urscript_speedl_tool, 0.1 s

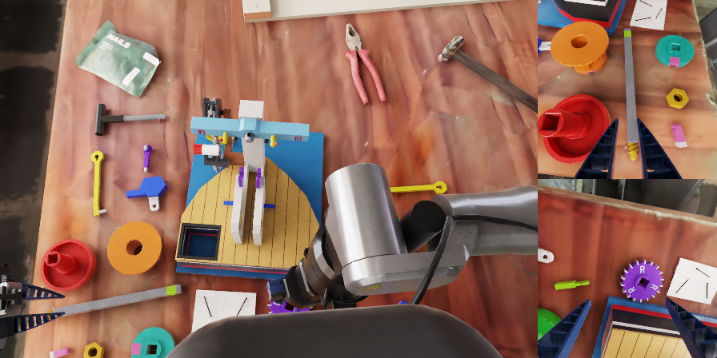R 67 699 85, -10 99 -11, -97 -12 -23, 94. L -347 733 67, 70 71 12, 16 1 -99, 23. Camera 775, 0 93 37, 100 0 0

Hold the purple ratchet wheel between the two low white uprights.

speedl(in_tool([0.031, 0.048, 0.058, 0.29, -0.12, -0.81]), a=5) # right
rq_move(20) # right
speedl(in_tool([-0.010, 0.012, -0.006, -0.06, -0.05, 0.00]), a=5) # left
rq_move(200) # left
